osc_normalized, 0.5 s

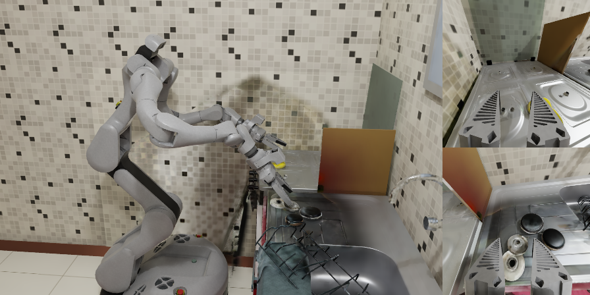R 621 -235 51, 64 4 -77, -5 -99 -9, 84. L 595 287 77, 88 -24 -41, -27 -96 0, 84. Base. Camera 536 -1796 825, -12 93 -34, 99 13 0

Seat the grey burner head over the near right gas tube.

[0.045, -0.014, -0.080, -0.015, -0.001, 0.002, -0.41, 0.000, 0.000, 0.000, 0.000, 0.000, 0.000, -0.41, 0.000, 0.000, 0.000]
